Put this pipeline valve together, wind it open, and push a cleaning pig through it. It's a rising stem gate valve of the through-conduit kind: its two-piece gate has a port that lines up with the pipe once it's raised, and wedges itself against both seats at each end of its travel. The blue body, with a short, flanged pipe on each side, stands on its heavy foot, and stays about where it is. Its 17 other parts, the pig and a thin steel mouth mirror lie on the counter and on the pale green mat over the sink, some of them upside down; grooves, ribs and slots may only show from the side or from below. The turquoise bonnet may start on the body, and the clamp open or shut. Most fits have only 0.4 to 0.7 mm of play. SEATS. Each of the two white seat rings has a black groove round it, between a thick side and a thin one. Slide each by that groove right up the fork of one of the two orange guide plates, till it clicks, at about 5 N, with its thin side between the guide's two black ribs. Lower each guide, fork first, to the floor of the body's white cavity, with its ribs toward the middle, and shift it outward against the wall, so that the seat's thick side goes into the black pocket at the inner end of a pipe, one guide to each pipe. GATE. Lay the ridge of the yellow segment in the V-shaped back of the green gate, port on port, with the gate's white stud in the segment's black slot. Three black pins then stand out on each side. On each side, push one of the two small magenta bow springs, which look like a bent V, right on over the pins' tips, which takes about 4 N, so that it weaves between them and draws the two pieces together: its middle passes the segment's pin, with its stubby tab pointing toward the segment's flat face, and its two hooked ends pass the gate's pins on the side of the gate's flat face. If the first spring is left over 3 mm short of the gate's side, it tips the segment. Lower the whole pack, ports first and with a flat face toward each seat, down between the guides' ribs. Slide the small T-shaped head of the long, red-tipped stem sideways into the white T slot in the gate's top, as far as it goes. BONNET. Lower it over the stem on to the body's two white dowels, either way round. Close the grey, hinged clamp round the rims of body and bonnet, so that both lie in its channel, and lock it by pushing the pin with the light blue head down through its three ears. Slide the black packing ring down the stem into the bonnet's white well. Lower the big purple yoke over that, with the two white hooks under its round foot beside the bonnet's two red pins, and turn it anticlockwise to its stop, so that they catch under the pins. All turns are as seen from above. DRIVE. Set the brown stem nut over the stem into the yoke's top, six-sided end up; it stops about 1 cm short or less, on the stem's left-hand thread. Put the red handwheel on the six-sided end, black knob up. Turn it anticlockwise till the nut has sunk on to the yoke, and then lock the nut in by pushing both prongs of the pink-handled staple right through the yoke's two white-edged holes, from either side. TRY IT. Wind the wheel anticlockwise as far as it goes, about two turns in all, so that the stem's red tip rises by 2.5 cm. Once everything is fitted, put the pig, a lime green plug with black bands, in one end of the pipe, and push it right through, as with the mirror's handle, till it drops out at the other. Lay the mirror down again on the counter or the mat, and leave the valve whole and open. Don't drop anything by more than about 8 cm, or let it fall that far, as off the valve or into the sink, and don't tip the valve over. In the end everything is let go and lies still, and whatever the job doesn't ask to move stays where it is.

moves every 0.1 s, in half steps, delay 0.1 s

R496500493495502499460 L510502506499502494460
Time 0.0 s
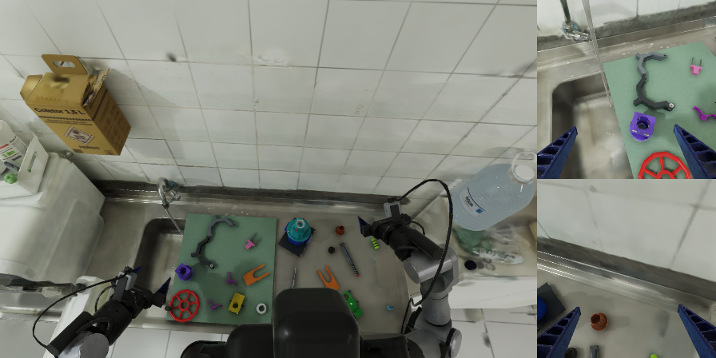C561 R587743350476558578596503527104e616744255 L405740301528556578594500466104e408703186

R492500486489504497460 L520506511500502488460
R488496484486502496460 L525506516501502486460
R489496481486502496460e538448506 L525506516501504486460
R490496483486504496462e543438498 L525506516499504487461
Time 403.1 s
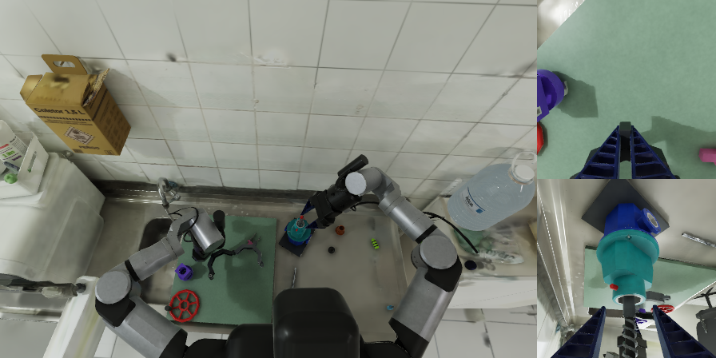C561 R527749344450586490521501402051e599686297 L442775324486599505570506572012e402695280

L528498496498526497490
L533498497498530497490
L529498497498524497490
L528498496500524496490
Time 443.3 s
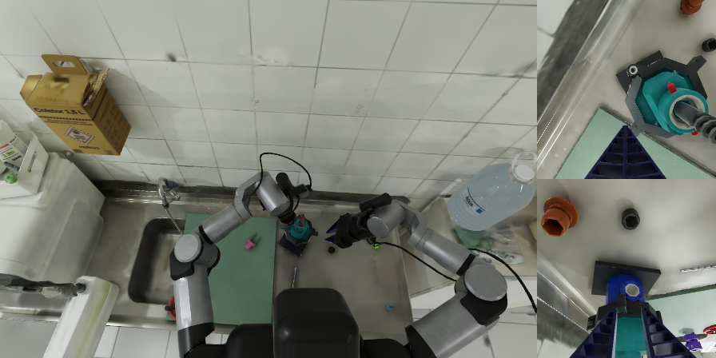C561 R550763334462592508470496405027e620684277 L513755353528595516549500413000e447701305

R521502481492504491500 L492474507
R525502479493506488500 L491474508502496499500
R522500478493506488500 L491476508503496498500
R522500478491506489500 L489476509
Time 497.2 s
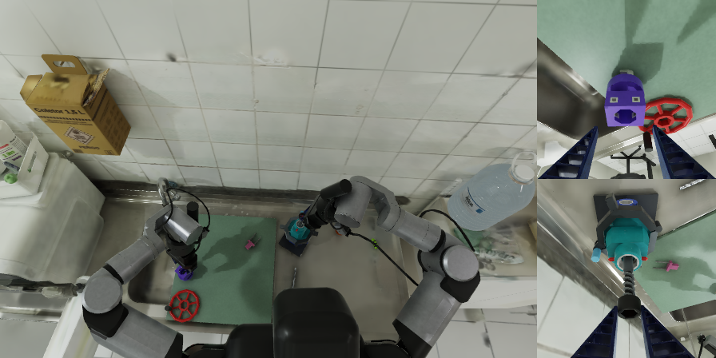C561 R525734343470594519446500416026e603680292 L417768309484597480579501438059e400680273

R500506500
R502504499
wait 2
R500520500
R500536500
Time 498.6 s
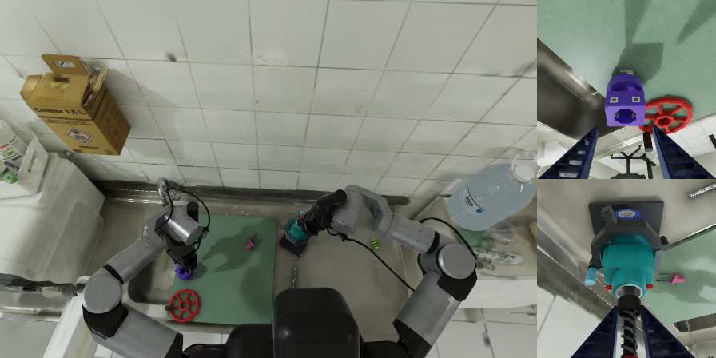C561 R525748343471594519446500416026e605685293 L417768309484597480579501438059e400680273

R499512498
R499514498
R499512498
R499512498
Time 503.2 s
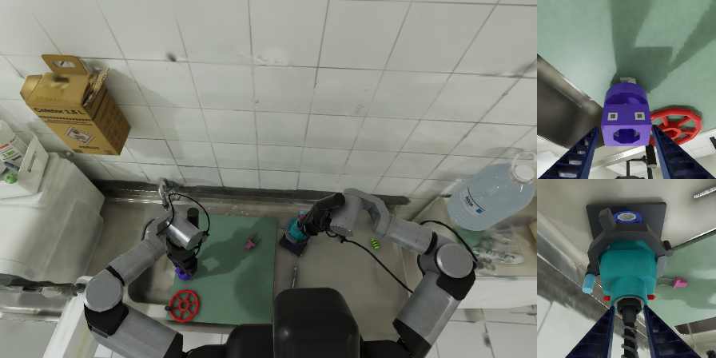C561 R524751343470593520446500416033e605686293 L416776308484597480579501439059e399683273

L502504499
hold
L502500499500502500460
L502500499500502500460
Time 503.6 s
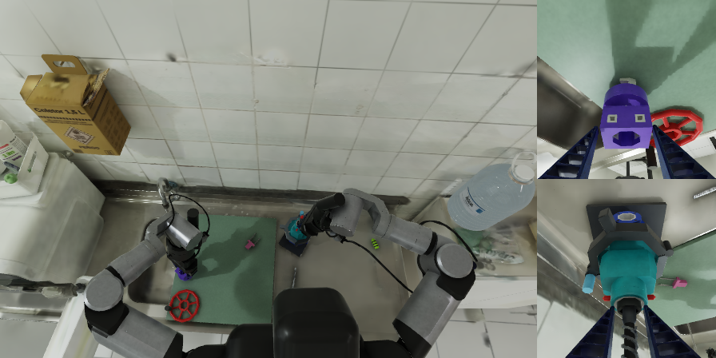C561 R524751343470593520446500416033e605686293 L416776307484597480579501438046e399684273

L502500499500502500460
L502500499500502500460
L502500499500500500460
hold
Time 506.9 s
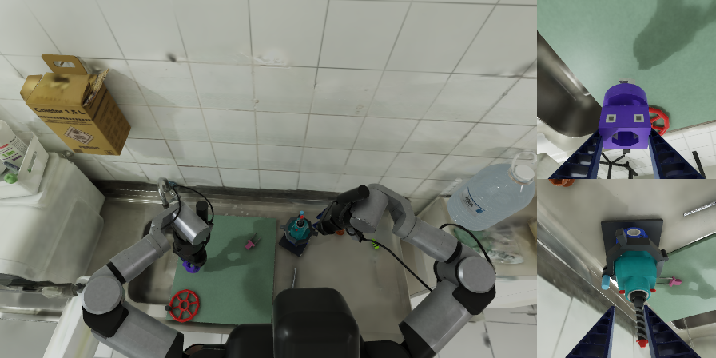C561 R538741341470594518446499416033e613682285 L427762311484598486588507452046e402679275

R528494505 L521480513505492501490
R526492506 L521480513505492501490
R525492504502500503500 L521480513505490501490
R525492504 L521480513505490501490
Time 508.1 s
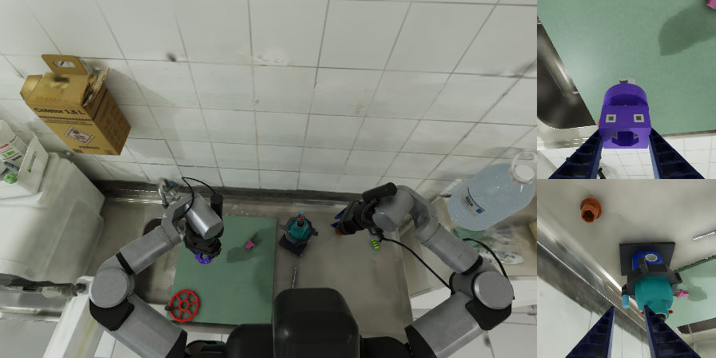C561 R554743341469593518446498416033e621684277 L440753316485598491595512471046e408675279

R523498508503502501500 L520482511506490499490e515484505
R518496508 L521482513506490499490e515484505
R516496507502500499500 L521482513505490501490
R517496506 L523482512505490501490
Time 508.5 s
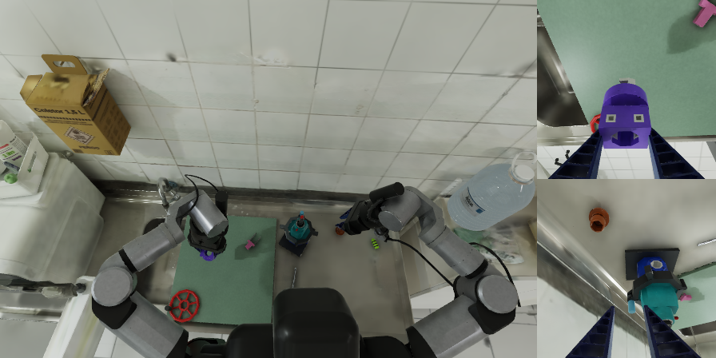C561 R558744342470594518446498416033e622684275 L444750318486599493597512479046e410673281

R516498504 L521480513505490501490
R519498505503502498500 L521480513504490500490
R515496505 L520484511504492500490
R507496505 L520484511506492499490
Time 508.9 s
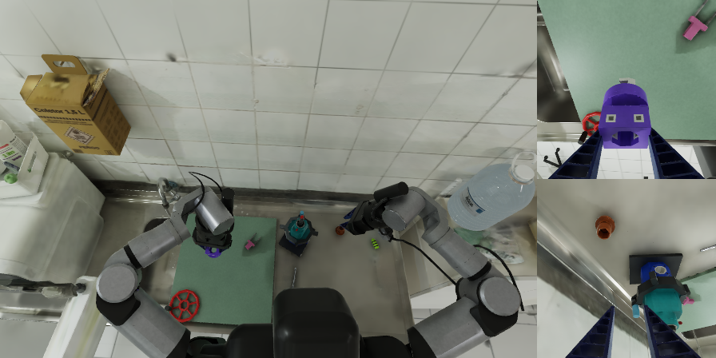C561 R562745342471594518445499416033e623684274 L449747320486599495598513486046e413671283

R500496504 L522482510506490499490
R499494505 L523480512504490500490
R499494505 L523480512504490500490
R500494504 L523482512506490499490
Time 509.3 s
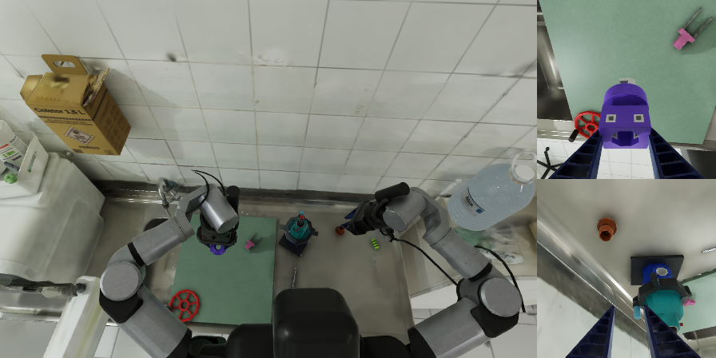C561 R562745342471594518445499416033e623684273 L454743321487599497599513494046e415670284

R500494504 L523482512506490499490
R500494504 L519484510504492500490
R499496503 L520484511504492500490e510504510
R499496503 L522484510504490500490e511506512
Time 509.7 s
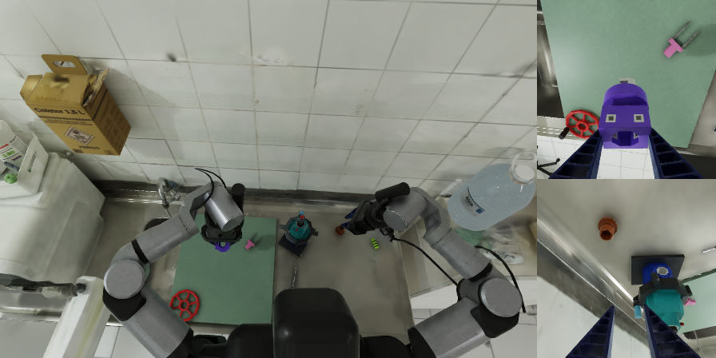C561 R562745342471594519445500416033e623684273 L458740323488599499599512501046e418669285

L523484512503490498490
L523484512504490500490
L523482512506488499490
L525482511506490499490
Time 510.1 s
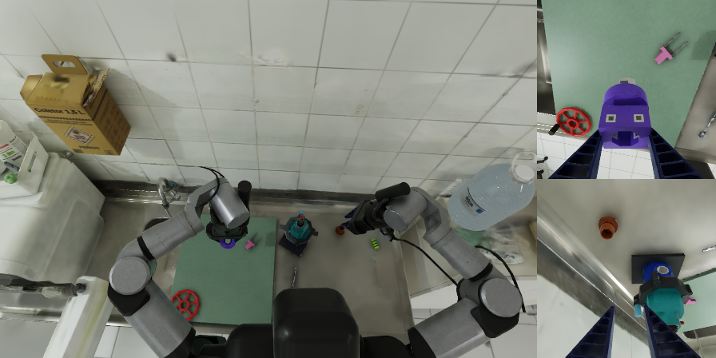C561 R562744342471594519445500416033e623684273 L463738325488599501599512510046e421669287

L517486509503492498490
L518486508503492498490
L520484511504490500490
L525482511506490499490
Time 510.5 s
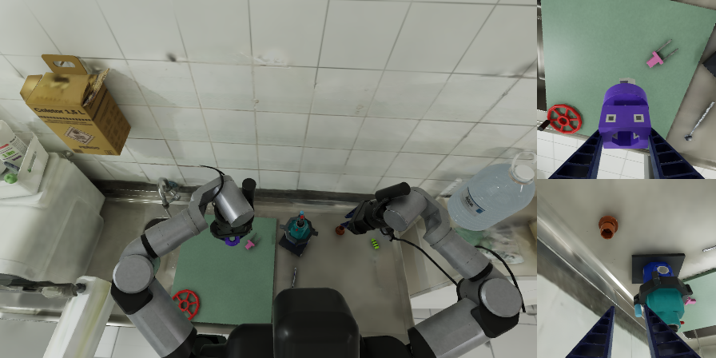C561 R562744342471594519445500416033e623684273 L467735326489599502598510517046e423668288

L525482511505488497490
L525482511505488497490e515504510
L525482511503488498490e516504512
L525484511503488498490
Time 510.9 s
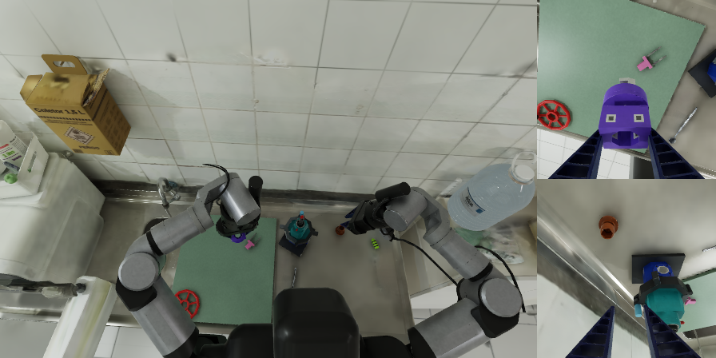C561 R562744342471594519445500416033e623684273 L472732328490599504596508526046e427667290

L523484512505488497490
L525482511505488497490
L525484511503488498490
L525482511503488498490
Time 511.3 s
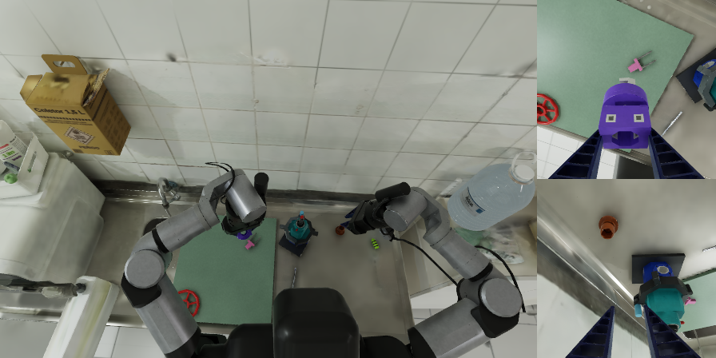C561 R562744342471594519445500416033e623684273 L477730330492599506594506535046e430666291

L522484510503490498490
L522486510505490497490
L524484509505488497490
L525482511505488497490e517504509
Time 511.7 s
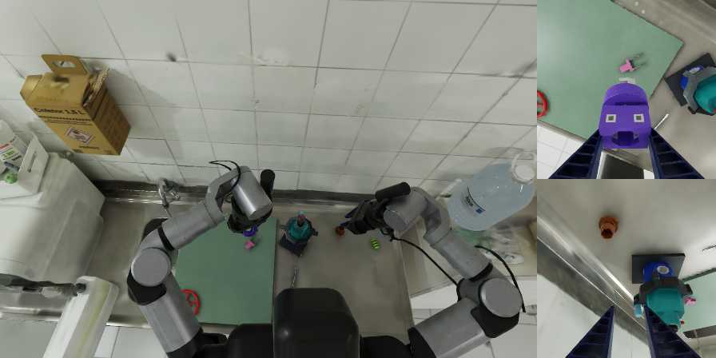C561 R562744342471594519445500416033e623684273 L481727331493599507590503543046e434665292

L525484511504486495490e518506511
L527486510502486496490
L518490508502490499490
L518488508503490498490
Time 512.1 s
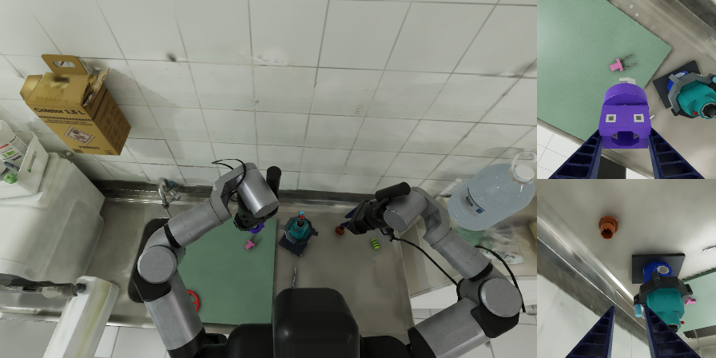C561 R562744342471594519445500416033e623684273 L486724333494599509586501550046e437665293

L519486510502486496490
L527484510504486495490
L525484511504486495490
L525486511502488496490
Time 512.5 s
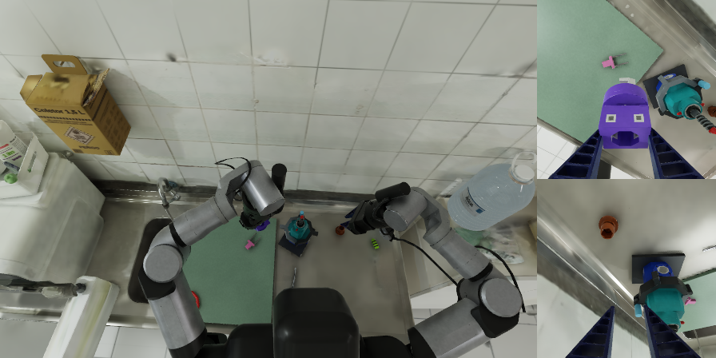C561 R562744342471594519445500416033e623684273 L491722334496599510581497559046e441664294

L525486511502486496490
L525486511502484496490
L525486511504484495490e518506508
L525486511504484495490e518508508
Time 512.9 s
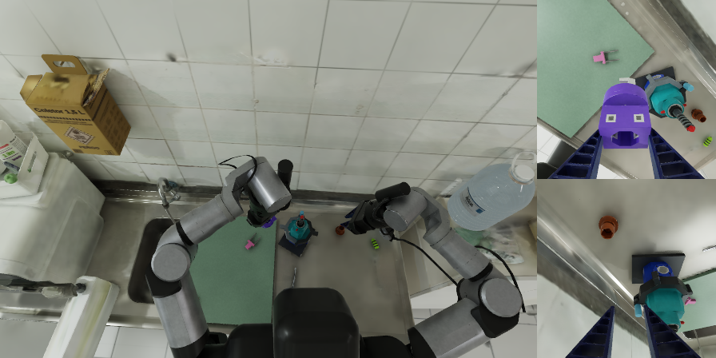C561 R562744342471594519445500416033e623684273 L496720337497599512574494567046e445664294

L522490506502488496490
L521490509502486496490
L524488509501484495490
L527486510501484495490
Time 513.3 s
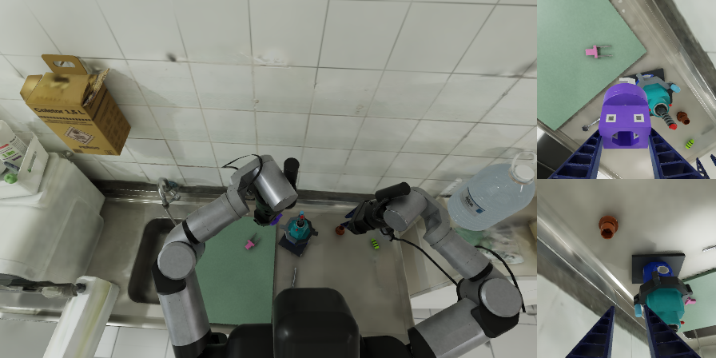C561 R562744342471594519445500416033e623684273 L501718338499599513566491575046e449664295

L525486511503482494490
L517490509502488496490
L516492507501488497490
L523492508501484495490
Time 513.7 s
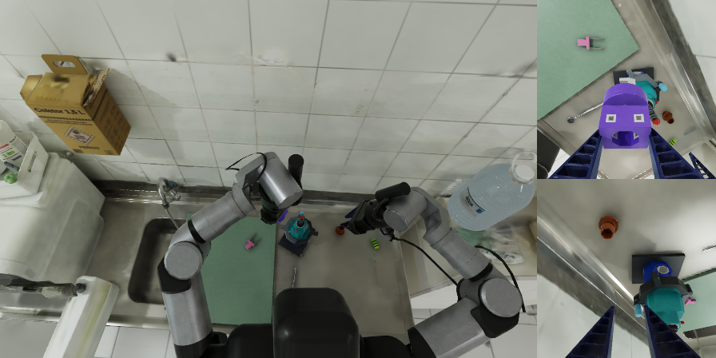C561 R562744342471594519445500416033e623684273 L505716339501599514557488581046e452664295

L527488510503482494490
L521490509501484495490e517508506
L523490508500482493490e517510506
L527492507499480491490
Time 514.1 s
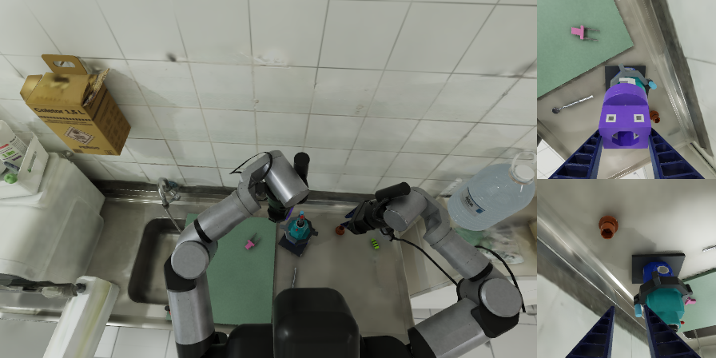C561 R562744342471594519445500416033e623684273 L510714341504599515545485588046e456664296

L528492509500480493490
L518492508501486495490
L518494508500482493490
L524494509499476491490
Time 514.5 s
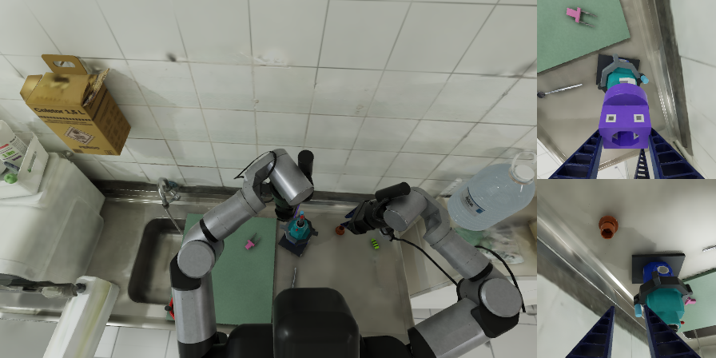C561 R562744342471594519445500416033e623684273 L515713342507599515532483593046e459665296

L525494507499478491490
L520496507498478492490
L520498507498474492490
L518500508498478492490
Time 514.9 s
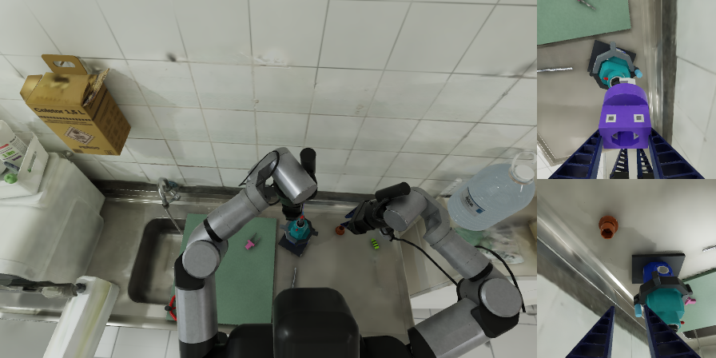C561 R562744342471594519445500416033e623684273 L520713343510598515514483598046e461665296

L515502505498480492490e503516510
L515504505497476490490e501518509
L516506500495480491490
L513508502495480491490
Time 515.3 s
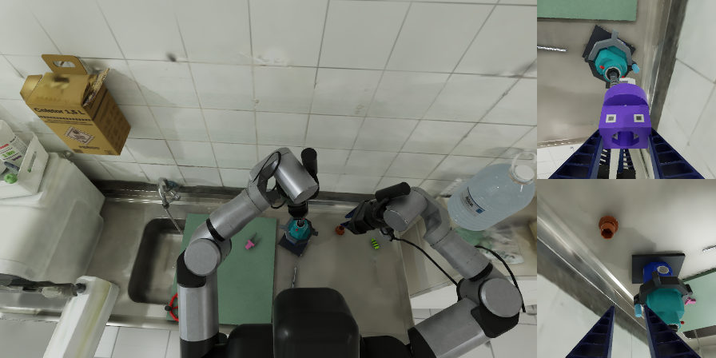C561 R562744342471594519445500416033e623684273 L523714344514598515497485599046e462667297

L510508501495478491490
L505508501495478491490
L504504502497488495490
L499506503498490497490
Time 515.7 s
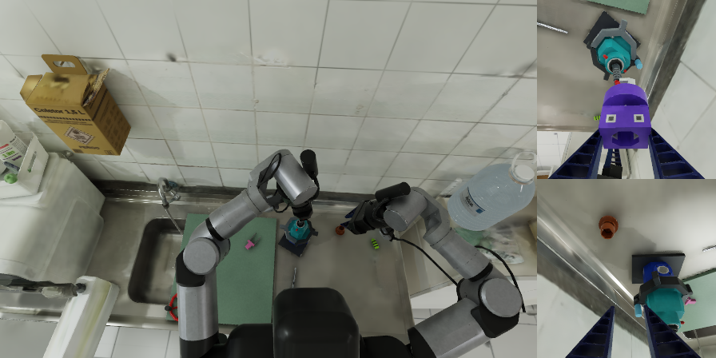C561 R562744342471594519445500416033e623684273 L525715344517598514483489598046e461668298

L501506502497486495490
L500508500495488496490
L500508500495488496490e493516508
L501508502497488495490e492518509
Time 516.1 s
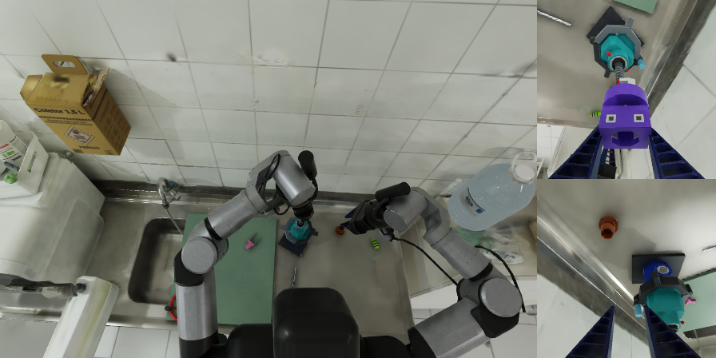C561 R562744342471594519445500416033e623684273 L525717345519597513473492596046e460669298

L503506498498494497490
L500502500499494498490
L497502502498492497490
L497506502498490497490
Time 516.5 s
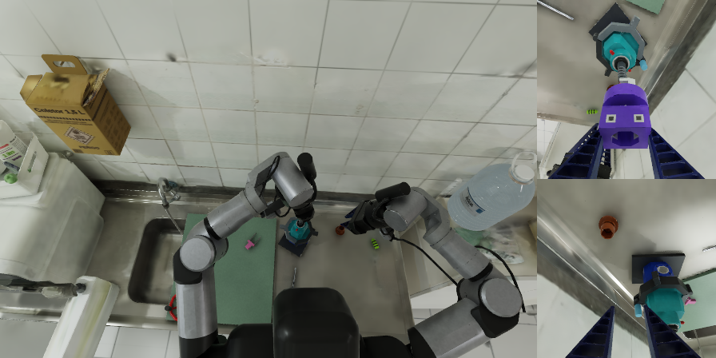C561 R562744342471594519445500416033e623684273 L526718344520597512468495595046e458671299

L498506501498490497490
L498506501498492497490
L497506502496492498490
L497508499496492498490
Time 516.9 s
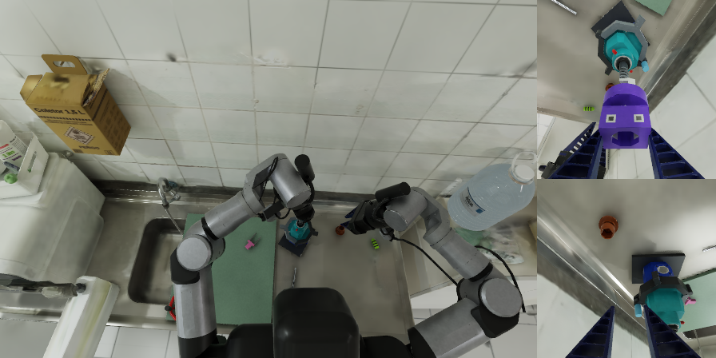C561 R562744342471594519445500416033e623684273 L525719344522597512462497593046e457672300

L498506501498492497490
L497504502
hold
hold
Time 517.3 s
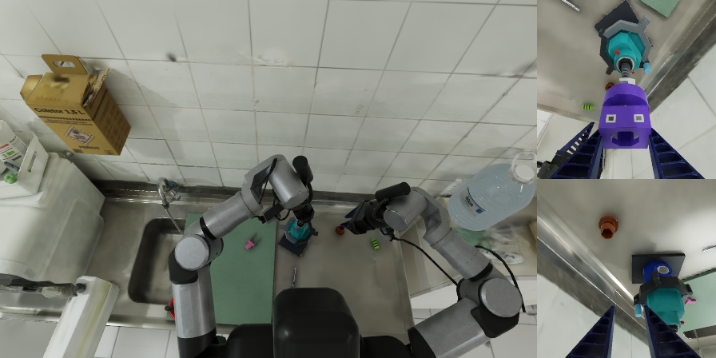C561 R562744342471594519445500416033e623684273 L525720343523597511459499591046e455673300

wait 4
L498508501
L500516500
L500520500
L500520500
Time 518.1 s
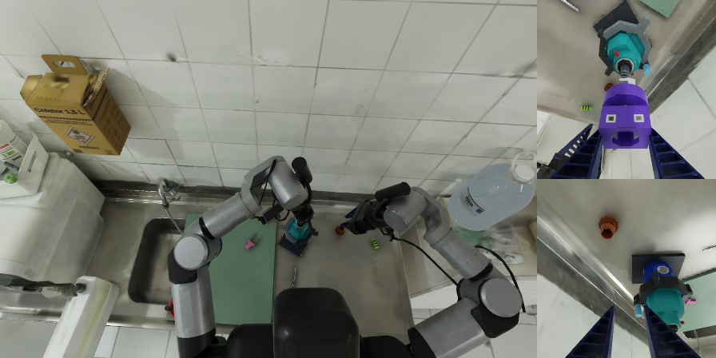C561 R562744342471594519445500416033e623684273 L525723344523597512459499591046e454674300

L500518500
L499516498
L497514499
L498510501
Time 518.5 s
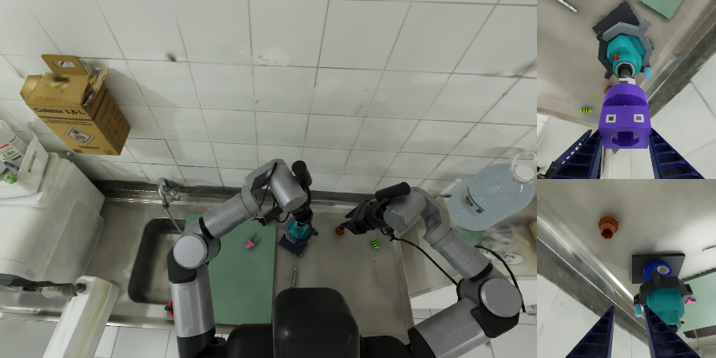C561 R562744342471594519445500416033e623684273 L525726344523597512459499591046e453675301

L500508500e501514506
L502510499497500499490e501516506
L504512495
L502508499
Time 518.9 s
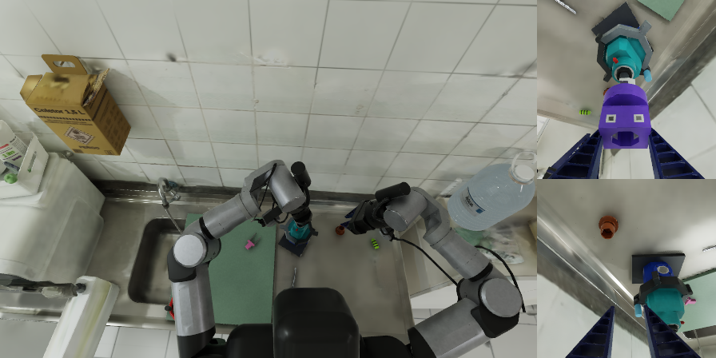C561 R562744342471594519445500416033e623684273 L525728344523597511458500591046e453677302

L502508499
L502508499
L502508499
L500506500
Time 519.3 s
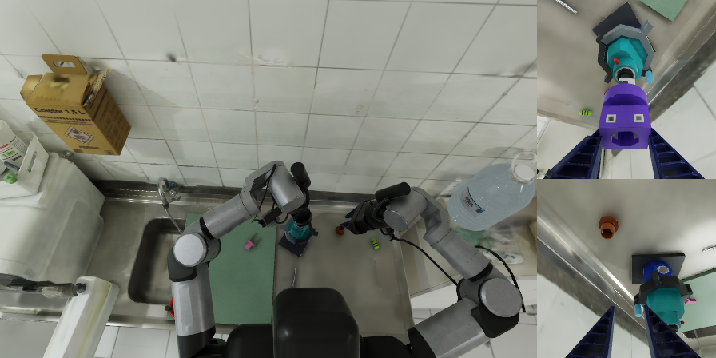C561 R562744342471594519445500416033e623684273 L525729344524597510459500591046e453678302

L499506498
L499508498
L500510500
L500508500
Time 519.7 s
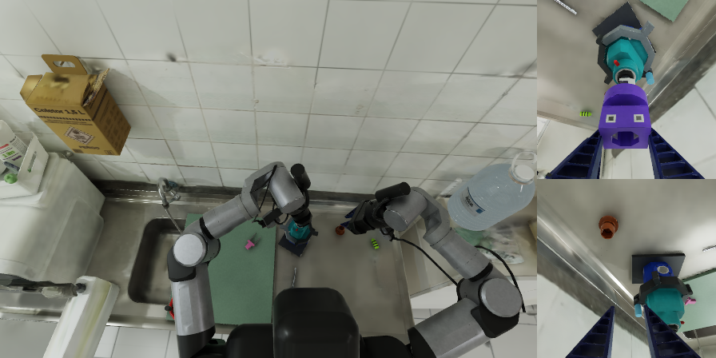C561 R562744342471594519445500416033e623684273 L525730344524597510459500591046e452679302

L500508500
L500508500
L500506500
hold
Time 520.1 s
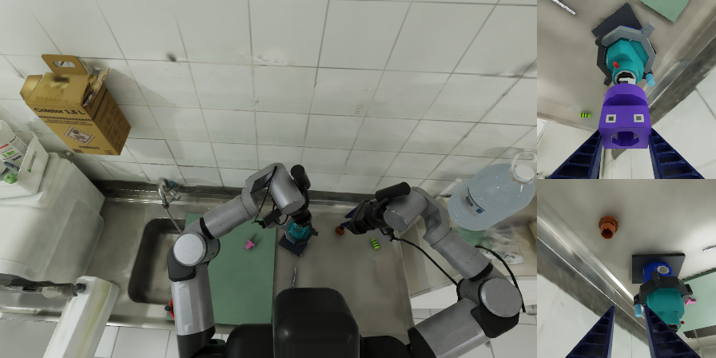C561 R562744342471594519445500416033e623684273 L525731344523597510459500591046e452679302

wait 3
L500510500
L499516498
L499518498
L500512500
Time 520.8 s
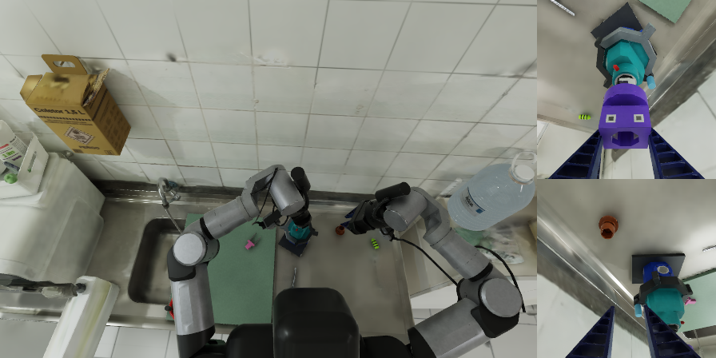C561 R562744342471594519445500416033e623684273 L525734344523597510459500591046e452680303

L500512500
L500512500
L497512499
L497510499
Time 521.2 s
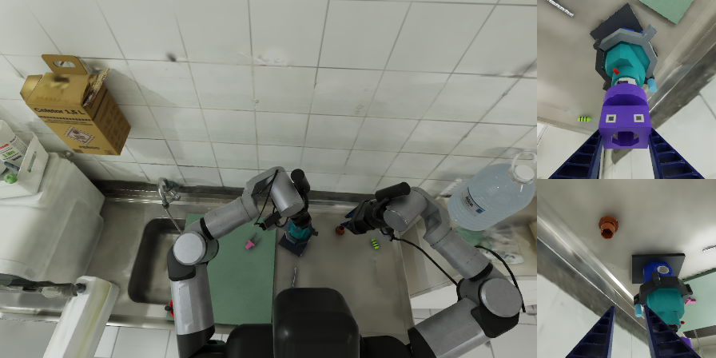C561 R562744342471594519445500416033e623684273 L525736344523597510459500591046e451681303

L498510501
L500508500
L500508500
L500508500
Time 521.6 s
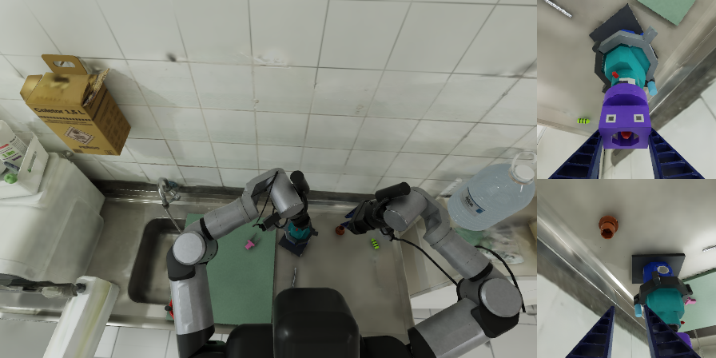C561 R562744342471594519445500416033e623684273 L525738344523597510459500591046e451682303

L500508500
L500508500
L500508500
L499508498
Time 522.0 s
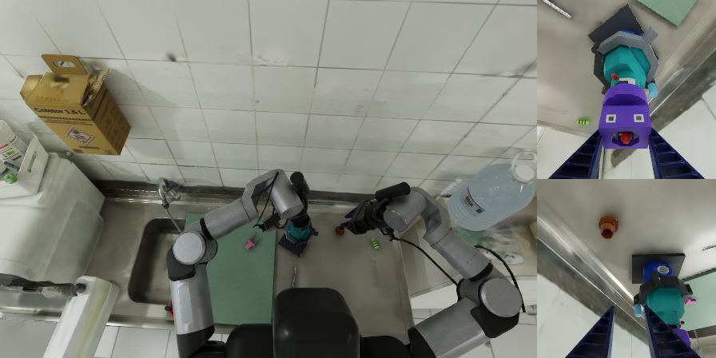C561 R562744342471594519445500416033e623684273 L525739344523597510459500591046e450683303

L499504498
L498504501
L498506501
L500508500
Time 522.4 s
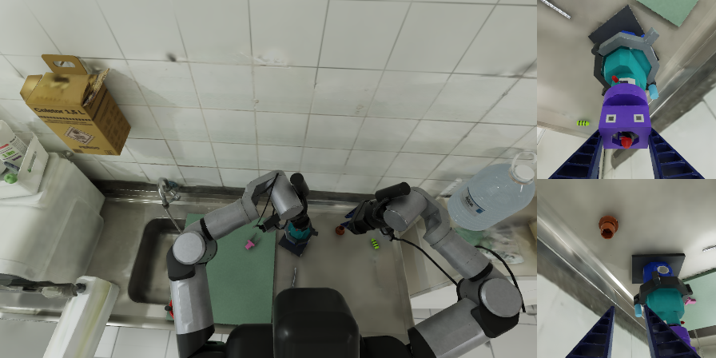C561 R562744342471594519445500416033e623684273 L525740344523597510459500591046e450683304

L500508500
L500504500
hold
hold
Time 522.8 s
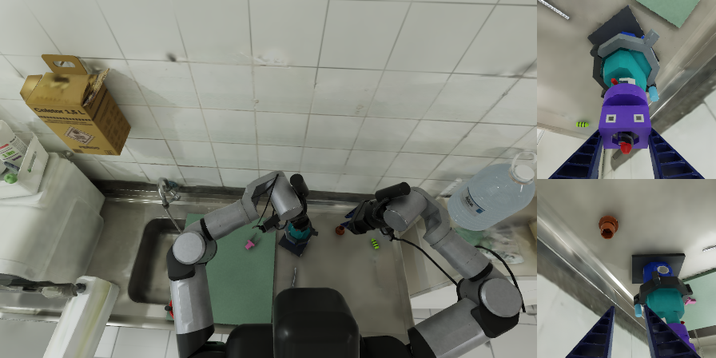C561 R562744342471594519445500416033e623684273 L525741344523597510459500591046e450684304

hold
L500504500
L500506500
L500506500
L500506500
L500508500
L500506500
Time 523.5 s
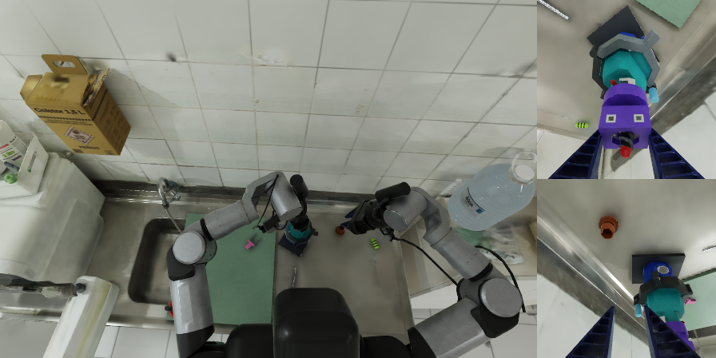C561 R562744342471594519445500416033e623684273 L525743344523597510459500591046e450684304

L500506500
L500508500
L500508500
L500504500
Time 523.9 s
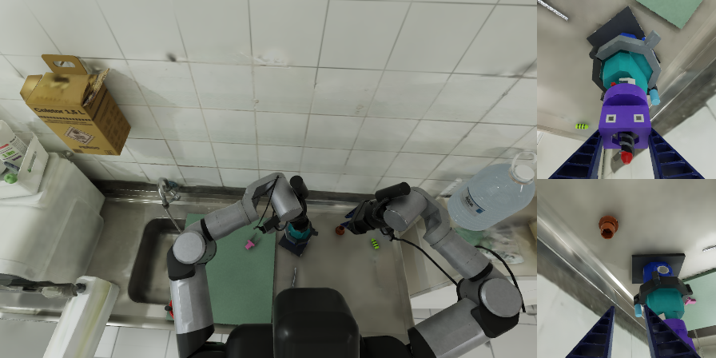C561 R562744342471594519445500416033e623684273 L525743344523597510459500591046e449685304

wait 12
L500502500500490500490
L500500500503482501490
L500500500503482501490
L500500500500482500490
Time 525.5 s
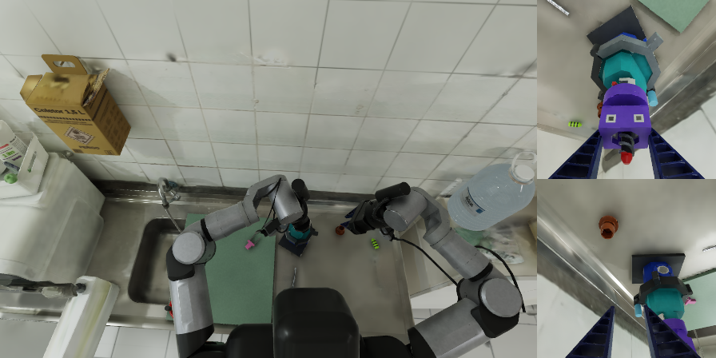C561 R562744342471594519445500416033e623684273 L525743344522597514449499586046e449684304

L500500500500480500490
L500500500501480502490
L500502500501482502490
L500502500500482500490
